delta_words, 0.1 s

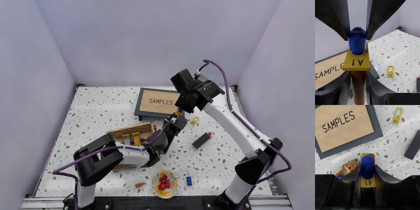R 127 593 470, 12 75 65, 88 23 -42, 21. L 105 659 460, 46 -15 88, 88 24 -41, 22. Camera 871, 2 78 62, 100 -2 0

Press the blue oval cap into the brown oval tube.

R down 5 tipnear 1 close 21 L right 2 up 12 near 1 tipaway 2 tipright 2 close 22
